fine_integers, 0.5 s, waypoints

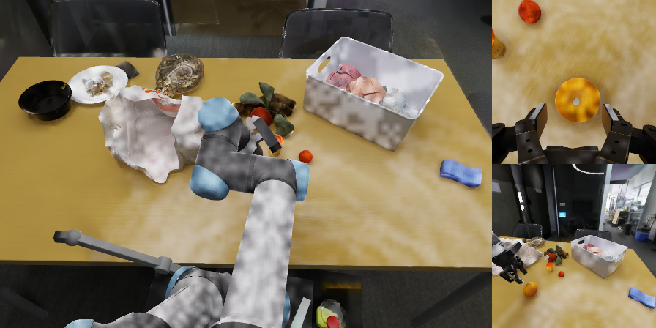R 317 41 126, 19 -34 -92, -84 -54 3, 58. Camera -214 -2 852, 61 10 -78, 16 -99 -1
31687,4095,12564,25366,-13763,4957,5820

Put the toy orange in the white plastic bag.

29765,4468,10904,25206,-14052,5365,5793
